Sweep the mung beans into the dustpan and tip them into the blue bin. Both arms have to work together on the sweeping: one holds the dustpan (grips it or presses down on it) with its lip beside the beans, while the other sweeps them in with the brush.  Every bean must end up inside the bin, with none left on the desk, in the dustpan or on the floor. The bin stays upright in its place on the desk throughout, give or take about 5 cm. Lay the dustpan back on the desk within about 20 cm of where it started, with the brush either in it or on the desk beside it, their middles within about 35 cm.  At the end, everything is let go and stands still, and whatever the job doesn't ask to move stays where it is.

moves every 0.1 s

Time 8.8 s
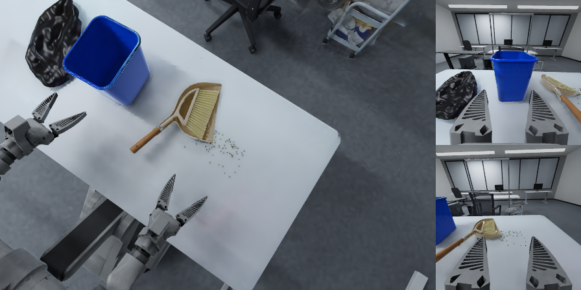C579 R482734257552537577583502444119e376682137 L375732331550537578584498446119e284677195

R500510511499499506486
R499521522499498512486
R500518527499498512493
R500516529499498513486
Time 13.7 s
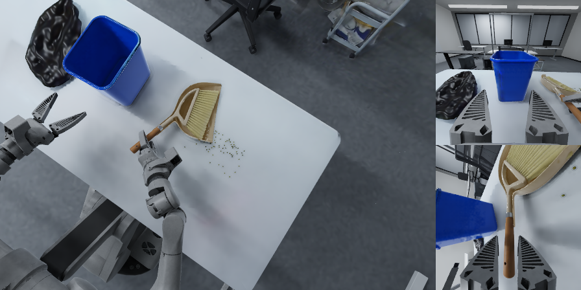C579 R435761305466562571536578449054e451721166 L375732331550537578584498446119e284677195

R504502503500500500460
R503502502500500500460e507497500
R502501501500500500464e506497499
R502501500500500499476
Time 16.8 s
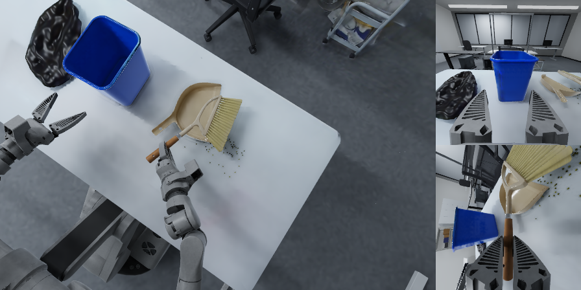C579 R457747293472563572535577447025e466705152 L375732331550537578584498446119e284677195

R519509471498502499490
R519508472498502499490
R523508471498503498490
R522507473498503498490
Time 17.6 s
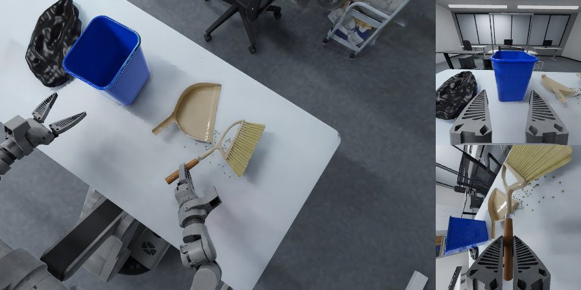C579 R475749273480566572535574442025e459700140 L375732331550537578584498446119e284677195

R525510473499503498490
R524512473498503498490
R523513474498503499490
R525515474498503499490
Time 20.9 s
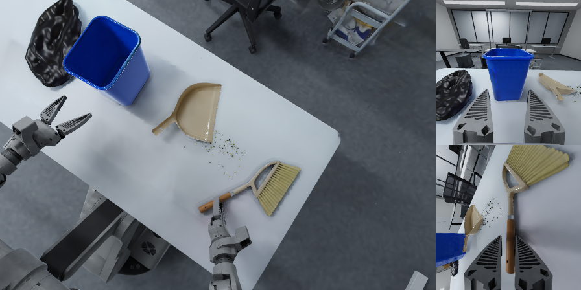C579 R505769244494570571532569435037e454696133 L382735329552540576583499444106e284683199

L525505498498503502500
R500497498 L525505499499503502488
R501495495 L530508497498503503488
R501492494 L535510497498504503493
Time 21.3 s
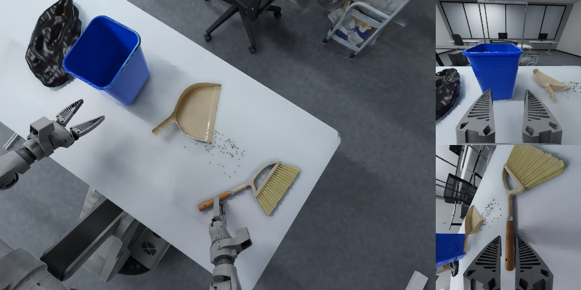C579 R506768243494570571532569435039e453695133 L393739327554544572580499440093e287695206

R498495495 L524505499499502502500
R499493495499500497500 L524506499499502502489
R501489495499501495500 L530510497498503503489
R502488494498502494500 L535511497497504503494
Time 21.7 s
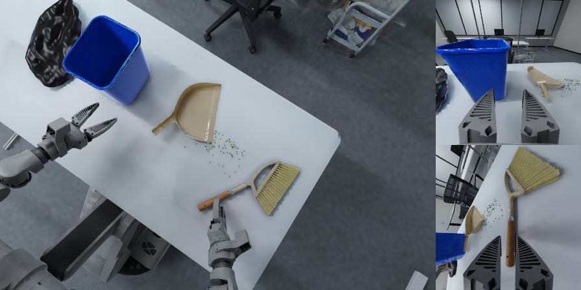C579 R506765241498571570535566434039e451694131 L405742325555548568578500437080e293706214

R502492495498502496500e491493491 L523506500498503502500
R502491498498502493509 L523506501499502502488
R505490499497503490509 L530510498498503503488
R505489500497504488506 L535512497498504503494
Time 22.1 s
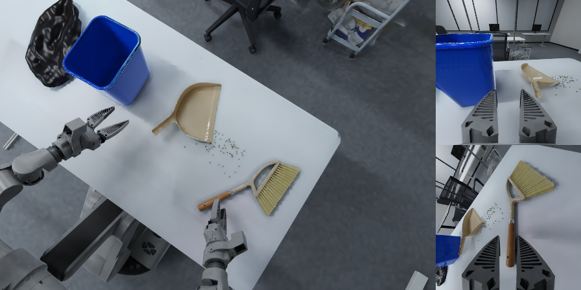C579 R507761240508573568539560430046e446693128 L416746323557552564575500434067e301716223

R504492499498503492500 L523506501499502502500
R504494500498503492500 L522509500499502502500
R507496500497503490500 L528514498498502503500
R504495503497504489500 L533516497497503503500e535516517
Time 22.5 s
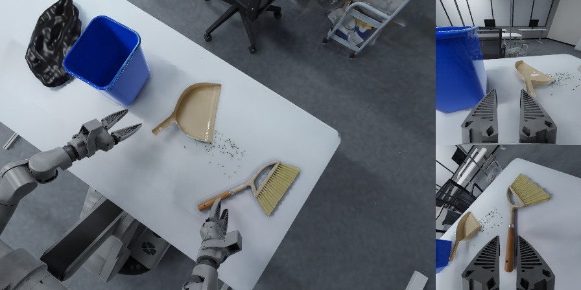C579 R509759241521574564544552427047e439694126 L427751322557556560572501431067e311723230

R502497502498503492500 L522509501498502502500
R502499503498502492500 L524510499498502502500
R505503503497503490500 L529515496498503502500
R504501505497504489500 L533517497498503502500
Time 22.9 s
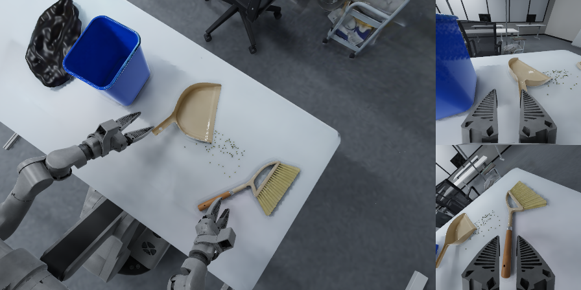C579 R510760241533573560547543423047e433696126 L437757321558559556569500428067e321726235

R504498505498503492500 L522511499498502502500
R505498506498503491500 L523511498498502502500
R507500506497503489500 L528514497498503502500
R505498507498503489500 L529515496498503502500
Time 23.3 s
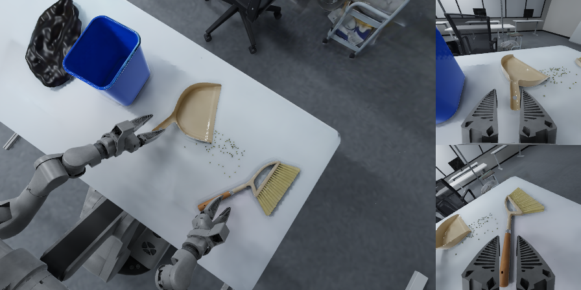C579 R511761243544570555549533419047e428699128 L447762320558562552567500426067e329728239

R505497505499503492500 L520509498498502502500
R506499506498504489500 L514506498
R509501508496505484500 L512505498499501501500
R509499510496506482500 L508503498
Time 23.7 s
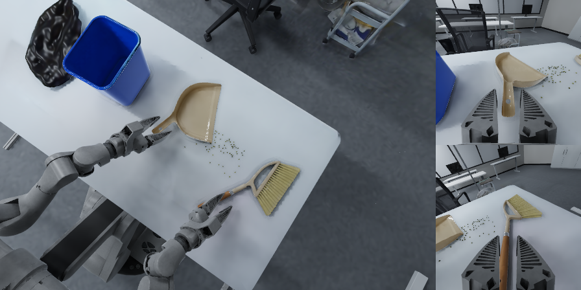C579 R513763245559564549549519415047e422702130 L452765319558564550566500425067e334729242

R511498510496506481500 L504500500
R510501509497505484500
R510503506498505487500e484516518
R509503504498504490500e482515518
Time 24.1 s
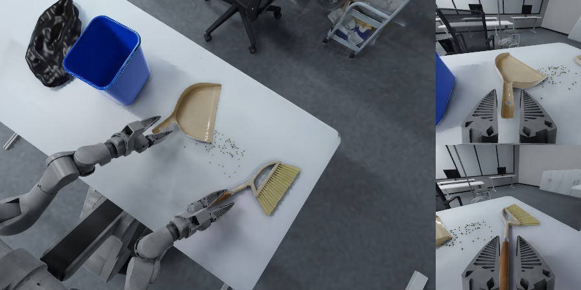C579 R515764248574552542547504412047e416707136 L453765319558564550565500424067e335729242

R506503503499503493500
R505501502499502496500
R504502502499502496500e487508513
R504503503499502494500e483509516
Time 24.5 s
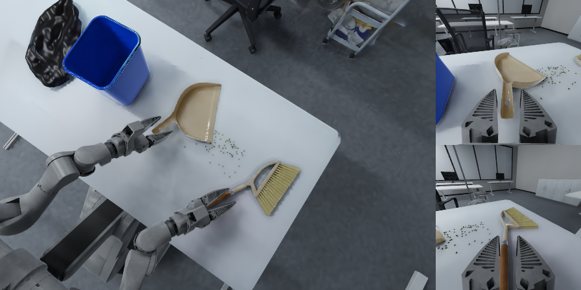C579 R517765249579547539545499411047e412710140 L453765319558564550565500424067e335729242

R502507503498503495500
R503503502499502495500
R504500501500501497500
R503500500e492503506
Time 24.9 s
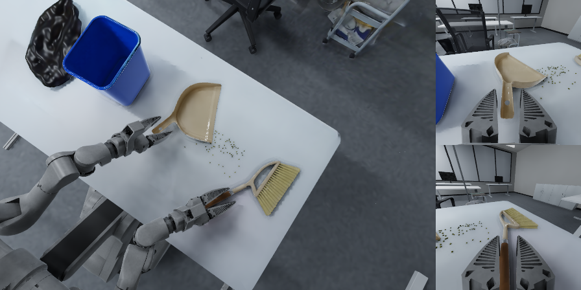C579 R517766249582543537543496410047e409712143 L453765319558564550565500424067e335729242

R502499501e493503506
hold
R502499500
hold
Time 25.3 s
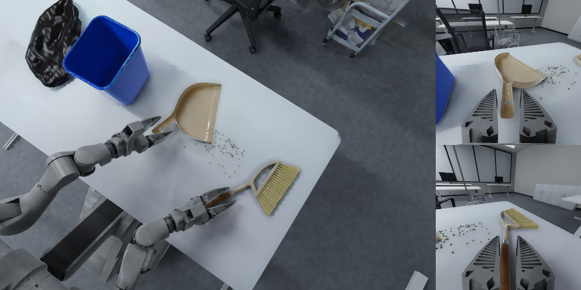C579 R517766250582543537543496410047e408712144 L453765319558564550565500424067e335729242

hold
hold
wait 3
R502510506500502500500 L507508506
R505521512500504500500 L514516513
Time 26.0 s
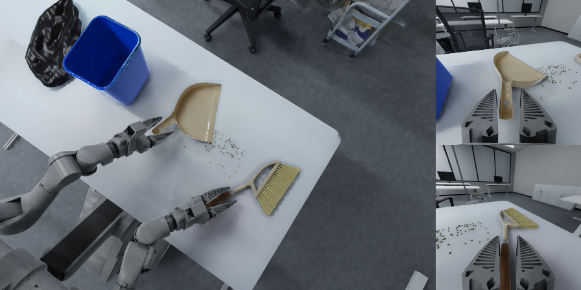C579 R518769251583543535541495409047e407714146 L454768320557565550565500424067e336729243

R503521511500504500500 L515514516
R503514507e486508521 L514509513
R501508503501501500460e484503515 L509504508501501499460
R499506499501501501460 L506501505501501499460
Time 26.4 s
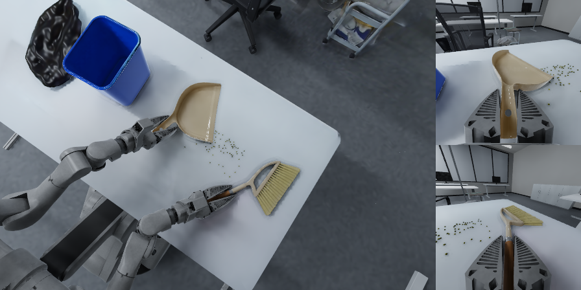C579 R519773254584542534539496408027e404717154 L458772323558565550565501424048e338729246

R499505497500501501470 L502499504500500499460
R499505497499500500477 L501499503500500499460
R499505497499500500477 L500499502500500499460
R499505498499500501477 L501499501500500499460
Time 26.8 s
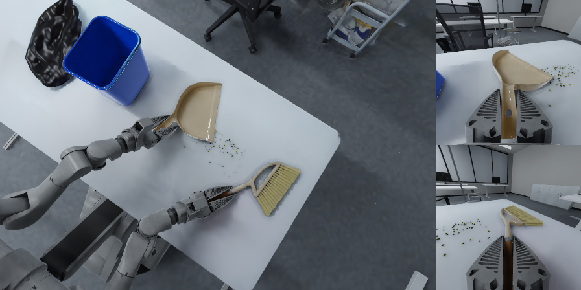C579 R519773253584542533539496408023e404717154 L459772324558565550565500424046e338729247

R498497498501500504490 L500495501
R498490498503500506490 L500490501
R497477500506500509490e489496500 L490488500500504501490e489502515
R496469501508500512490e488497503 L480487500501508502490e477502523
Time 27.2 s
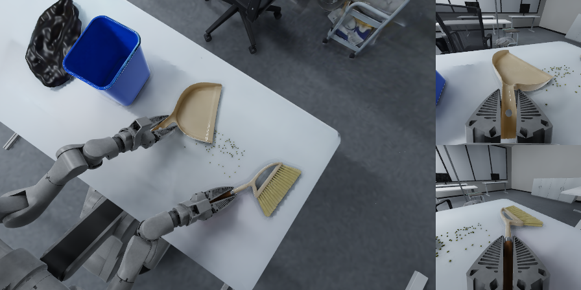C579 R520767253580548536538504408023e402717154 L457769323560565547562500422045e336729249

R493469503510499514490 L468490504502511503490
R490473505510498514490 L463494503501512503490
R491483504507498510490 L471497503501509503490
R493482505507498510490 L471498502502509503490
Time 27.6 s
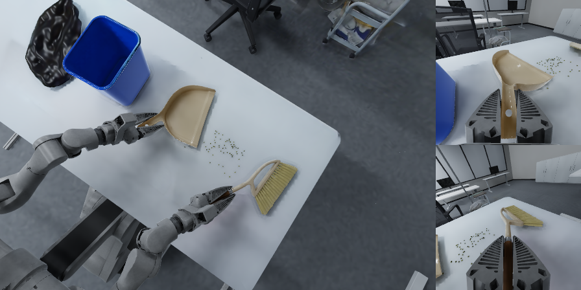C579 R517758253570557543538522410023e401718157 L445766324564567539550502414045e322728260

R494478506509498513490 L467497500501512503490
R496480505507499510490e503513529 L470498501501509503490
R496480506508499511490e510516537 L472500500501509503490
R495476506511499515490 L471502497500511502490
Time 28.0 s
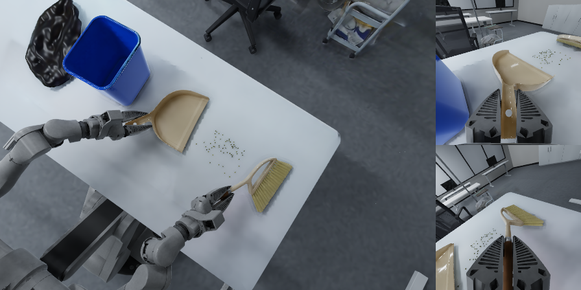C579 R516751254559563551533538414023e407722165 L434766324566568530538504408045e309724267

R496471508512498515490 L479502500501507502490
R497472508512497516490e559496457 L492503499501503501490
R500473505511498516490e565479424 L500501498
R503480496509499517490e559472430
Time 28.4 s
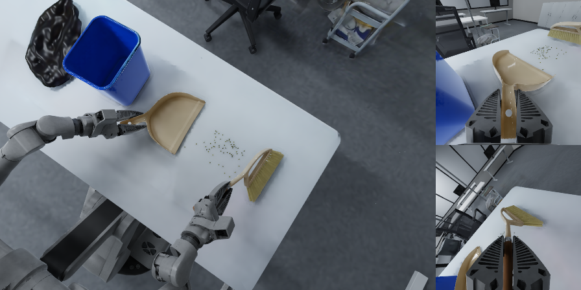C579 R514739257543564564525560424023e425722157 L430767324567569528534505406045e302721269

R502485495508498517490
R501486498508498516490
R502492498505499510490e522480475
R503493499505500508490e517477472
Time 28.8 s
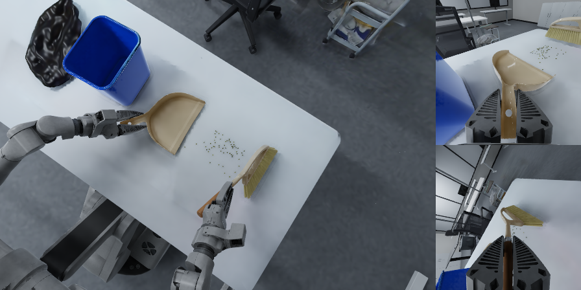C579 R515733257530563572515571432023e437715146 L430767323567569528534505406045e302721269

R500494498505499510490
R501495498505499510490
R501495499504500508490e512480481
R500495499503499506490e511476477
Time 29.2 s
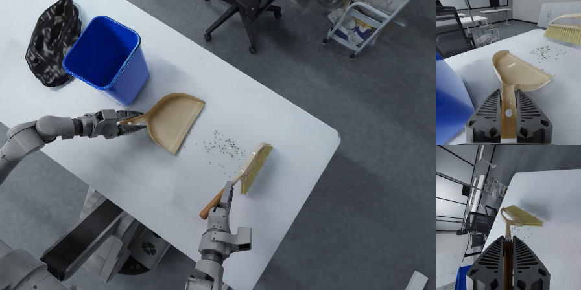C579 R515730257522560577508577437023e442708140 L430767323567569528534505406045e302721269

R500499497502499506490
R500499498503500507490
R499497500504500506490e508481486
R500497500503499505490e509477483
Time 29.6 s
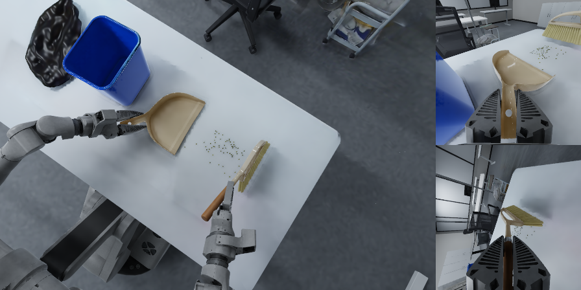C579 R515728257517557580502581441023e445703135 L430767323567569528534505406045e302721269

R499502497500500503490
R500502498
Re502492495
Re503493495
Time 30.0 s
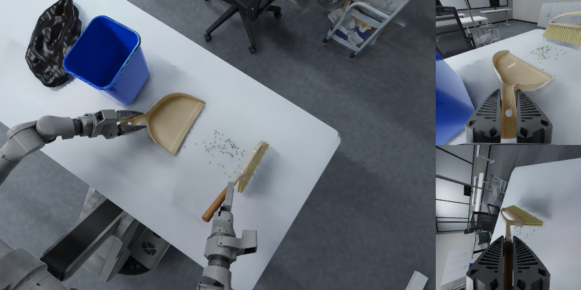C579 R515728257516558580501581442023e446699132 L430767323567569528534505406045e302721269

R499502499
hold
hold
hold
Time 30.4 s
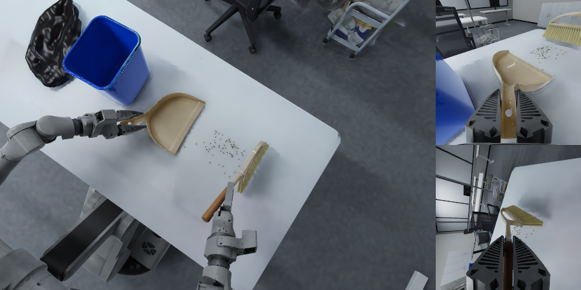C579 R515728257516558580501581441023e446698132 L430767323567569528534505406045e302721269

hold
hold
hold
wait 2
L498503501500500500509
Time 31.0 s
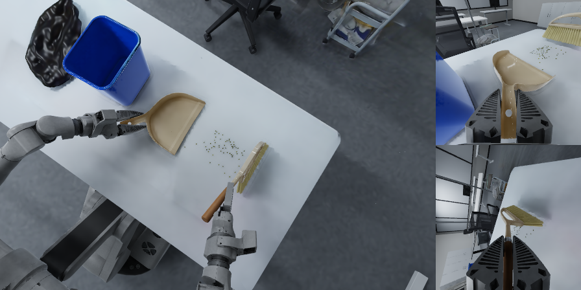C579 R515728256516558580501581441023e446698131 L430767324567569528534505406045e302721269

L497506501499500501500
L497508500
L497507500498501501500
L498506500
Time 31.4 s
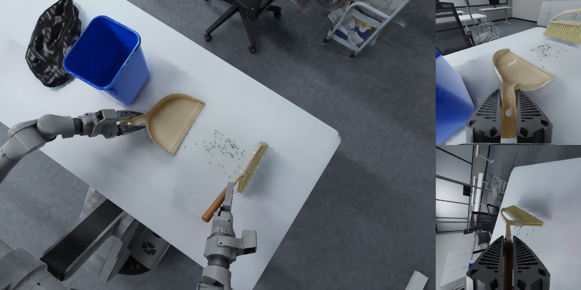C579 R515728256516558580501581441023e446698131 L429769324566570526533504406046e301720269

L498505501
L499505501499500501500
L498505500
L499504499
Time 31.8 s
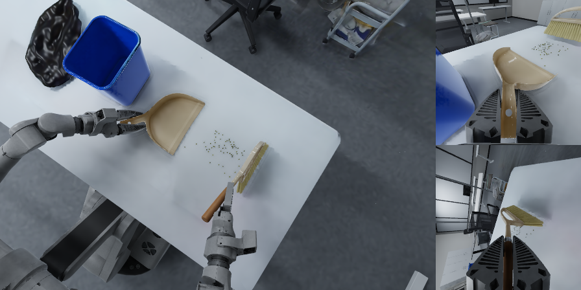C579 R515728257516558580501581441023e446698131 L428771325566571526533503406046e301720270

L499504498
L499503498
L500502498
L500501499
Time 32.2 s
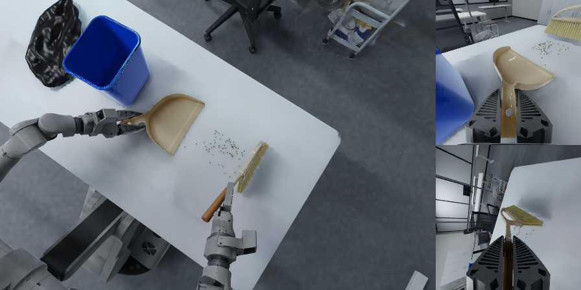C579 R515728257516558580501581441023e446698131 L428771324566571526533503406046e301720269

hold
R498513501502500501490
R496527501504500501490
R494528501
R492518503
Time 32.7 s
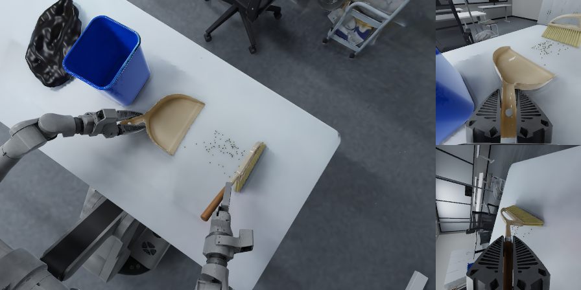C579 R513736257515555582500583444023e442701132 L428772324566571525533503406046e301720269

R488508507
R485505509
R479502512
R475502514500500501490
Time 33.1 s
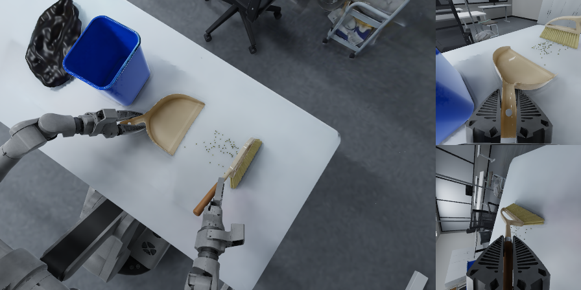C579 R506737262515555582500583445023e438703133 L428772324566571525533503406046e301720269

R473501515
R473502515500500502490
R472502515501500502490
R473502515
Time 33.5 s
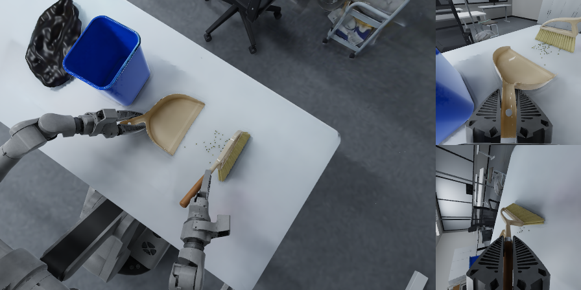C579 R495737269514554583498584446023e433705134 L428772324566571525533503406046e301720269

R473501515501500502490
R473501515
R474501515500501502490
R473500516501501502490e492501500
